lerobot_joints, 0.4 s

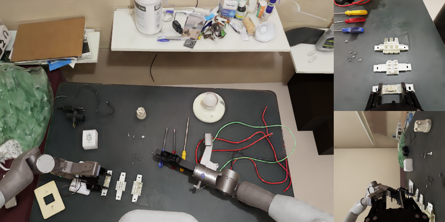R joints 30 54 -78 -101 129 6 28, 368 -1 132, 42 91 0, 0 0 -100, 31. L joints -82 71 123 -98 -35 -14 -48, 294 204 38, -11 -68 -72, -99 17 0, 42. Camera 48 -16 1198, 42 -1 -91, -2 -100 0
{"right_j1.pos": 29.9, "right_j2.pos": 54.5, "right_j3.pos": -78.1, "right_j4.pos": -100.8, "right_j5.pos": 129.3, "right_j6.pos": 6.2, "right_j7.pos": 27.9, "right_grip.pos": 44, "left_j1.pos": -82.1, "left_j2.pos": 71.5, "left_j3.pos": 122.7, "left_j4.pos": -98.0, "left_j5.pos": -35.0, "left_j6.pos": -14.4, "left_j7.pos": -47.5, "left_grip.pos": 59}

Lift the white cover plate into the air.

{"right_j1.pos": 29.9, "right_j2.pos": 54.5, "right_j3.pos": -78.1, "right_j4.pos": -100.8, "right_j5.pos": 129.3, "right_j6.pos": 6.2, "right_j7.pos": 27.9, "right_grip.pos": 45, "left_j1.pos": -86.0, "left_j2.pos": 75.2, "left_j3.pos": 121.4, "left_j4.pos": -102.1, "left_j5.pos": -35.7, "left_j6.pos": -11.1, "left_j7.pos": -51.7, "left_grip.pos": 59}
